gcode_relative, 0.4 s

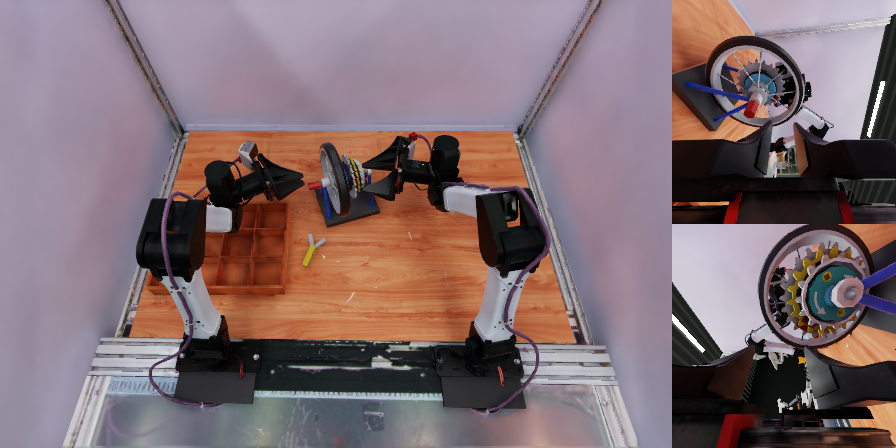R 397 -46 198, 20 98 -6, -10 -4 -99, 80. L 400 130 184, 50 -87 0, -8 -4 100, 36. Camera -181 8 936, 51 3 -86, 2 -100 -2

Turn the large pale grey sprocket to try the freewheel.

T1 G91 G1 X-5.9 Y-2.1 Z-18.8 A-0.7 B1.9 C-1.9 S80.8
T2 G91 G1 X3.9 Y-12.1 Z15.2 A-1.1 B1.2 C0.6 S36.1
